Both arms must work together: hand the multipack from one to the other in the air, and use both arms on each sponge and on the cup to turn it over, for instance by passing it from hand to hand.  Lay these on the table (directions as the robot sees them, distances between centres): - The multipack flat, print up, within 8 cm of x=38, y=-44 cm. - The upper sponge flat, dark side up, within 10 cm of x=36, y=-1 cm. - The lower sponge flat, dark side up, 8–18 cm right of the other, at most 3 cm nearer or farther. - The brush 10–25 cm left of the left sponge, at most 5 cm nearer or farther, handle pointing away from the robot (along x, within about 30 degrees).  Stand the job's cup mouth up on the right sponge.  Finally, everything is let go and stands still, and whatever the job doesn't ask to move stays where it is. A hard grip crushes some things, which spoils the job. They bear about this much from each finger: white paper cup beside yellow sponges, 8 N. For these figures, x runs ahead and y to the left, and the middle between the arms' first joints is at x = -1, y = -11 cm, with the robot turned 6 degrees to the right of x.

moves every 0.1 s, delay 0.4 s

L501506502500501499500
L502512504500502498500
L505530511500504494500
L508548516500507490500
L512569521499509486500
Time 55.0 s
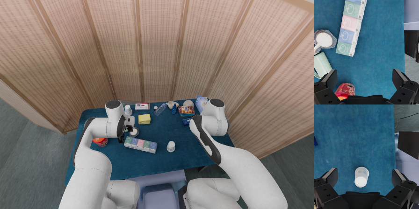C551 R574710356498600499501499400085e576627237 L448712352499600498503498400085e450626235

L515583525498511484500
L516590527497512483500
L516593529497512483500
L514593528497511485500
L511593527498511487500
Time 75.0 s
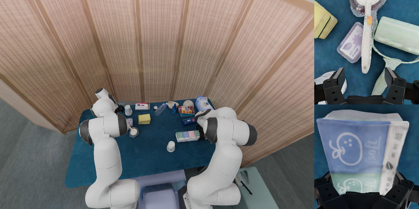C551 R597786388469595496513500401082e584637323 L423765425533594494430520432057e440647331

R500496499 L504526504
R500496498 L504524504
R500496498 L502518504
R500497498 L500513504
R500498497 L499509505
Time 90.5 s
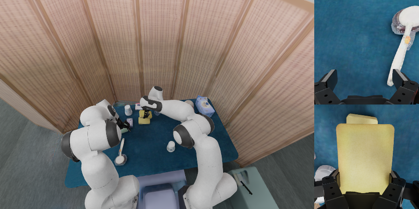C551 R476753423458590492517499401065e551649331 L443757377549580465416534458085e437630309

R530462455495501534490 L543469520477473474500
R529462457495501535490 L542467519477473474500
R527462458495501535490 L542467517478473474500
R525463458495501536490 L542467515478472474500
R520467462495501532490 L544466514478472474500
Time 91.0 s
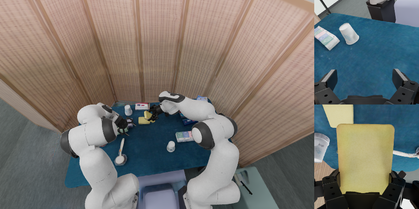C551 R485739409420559488515500401064e569637324 L458748381580551469448535422085e431635315

R515471465495501529490 L546465513478472474500
R505479473496501520490 L549466512481475477500
R496486479497501513490 L550467511484478480500
R493493486498500507490 L542474508490485487500
R494497490498500503490 L532481507495491493500
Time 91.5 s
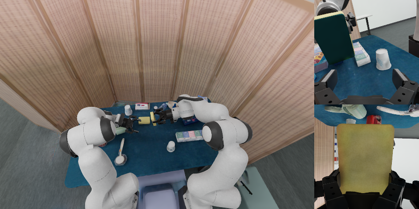C551 R495725396402515487513501401064e579634320 L474739386598520491488518402085e430636315

R497500494 L518488507498495497500
R500501495 L508490508500496499500
R501501496 L503492509501496499500
R501501495 L501493508501497499500
R501501496 L501493508501497499500
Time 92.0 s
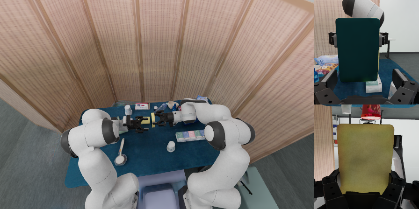C551 R494720391401500488512501401064e582634319 L491732388600501509509500400085e432634314

R501501497 L501493508501497499500
R501500498 L501494507
L502495504
L502498502
hold
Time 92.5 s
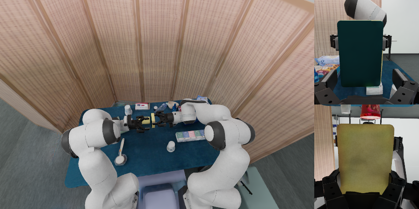C551 R494720391401500488512500401064e582634319 L492731389599500511511499401085e433633313

hold
hold
hold
hold
hold
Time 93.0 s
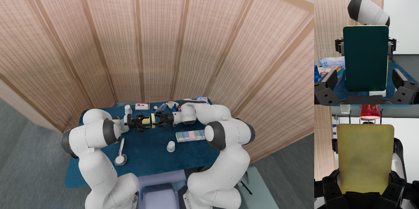C551 R494720390401500488512500401064e582633319 L492730390599500513513500401085e434633312

L503500500
L507500500
L511500501
L513500501
L513500501
L510500501
L508500501
L508500501
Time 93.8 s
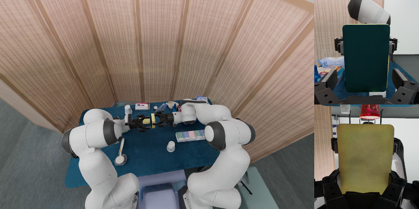C551 R494720390401500488512500401064e582633319 L494730390599500513513500401085e434633313

L509500501
L507500500
L504500500
hold
hold
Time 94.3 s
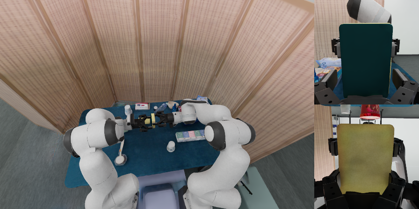C551 R495720390401500488512500401064e582633319 L497730391599500513513499401085e436632313

hold
L500499500501500500460
L500499500501500500460
L500499500501500500460
L500499500501500500460
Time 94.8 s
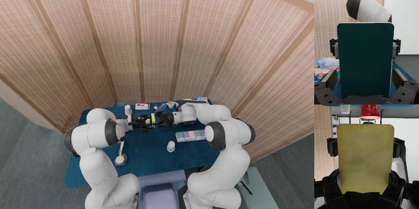C551 R495720390401500488512500401064e582633319 L499730391599500513513499401085e436632313

L500499500501500500460
L500499500501500500460
L500499500501500500460
L500499500501500500460
hold
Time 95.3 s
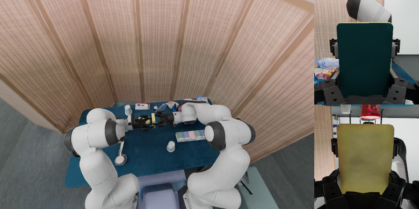C551 R495720390401500488512500401064e582633319 L499730390599500513513499401064e436632313

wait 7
R499501500500499500521
R499501500500499500521
R499501500500499500521
R500501501501500500514
R503501503501500500506 L499502500
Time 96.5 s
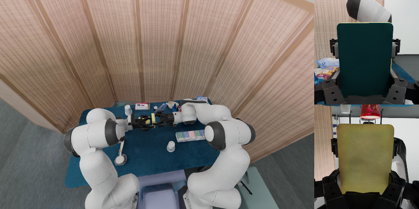C551 R495720390401500488512500401064e582633319 L499730390599500513513500401064e436632313

R504501504 L498503500
R504501504 L498503500
R504501503 L498503500
R504501503 L498502501
R503502502 L498502501
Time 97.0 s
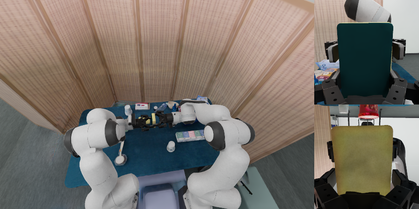C551 R493720389401500487513499401085e581633319 L499729390599500512512502401064e436632313

R502502501 L498502501
L499502501
R506501500 L493502500
R513500501 L488502499
R525502506501500497500 L480509492499501508490
R535504510501501495500 L475516485498501516490
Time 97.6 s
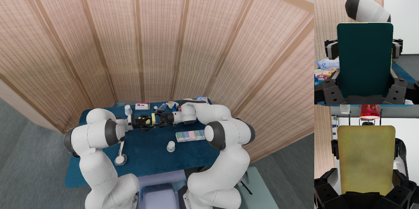C551 R495720390401500487513499401085e582633319 L499730390599500513513500401064e436632312

R518513518502501484500 L473524476497502526490
R498522524502501473500 L473527469496502534490
R476529528503501464500 L475527464495502538490
R461529528504500459500 L476527461495502541490
R456528528504500458500 L477527459495502542490
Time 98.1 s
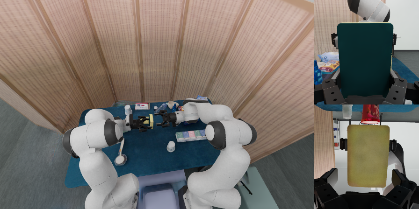C551 R500722392401503488512500401085e583634319 L494733390599505514514499401064e435632312

R457528529504501458500 L478528459495502542490
R461530531505502458500 L478529459496502541490
R465533534505503459500 L477529460496502541490
R465537536504504460500 L476530461495502541490
R465539538504505461500 L475530462495502541490
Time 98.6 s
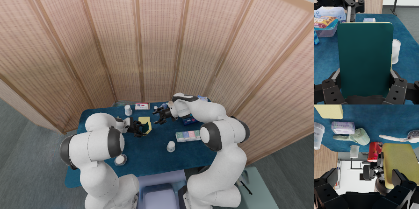C551 R495736404413548489512499401085e575634320 L482748380585552511514498401064e444624298

R464542540505505461500 L475531463496502541490
R463542542505505461500 L476532464496502541490
R462548542506505461500 L476536466496502539490
R463553541505505462500 L478539468496502537490
R472555533503504473500 L485542478498502525490
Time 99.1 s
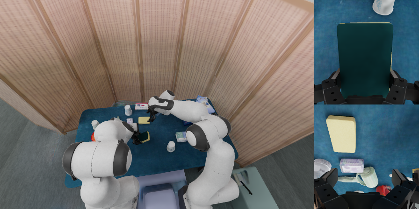C551 R483749414452588493512498401085e559640324 L472762367547588505514498401064e452621287

R480556526502504484500 L491546486499501516490e474515552
R490544519501503492500 L497543493500501508490e473517555
R498530514501503496500 L501540496e475518554
R499515510501503498500 L504534498
R496505506 L505527501
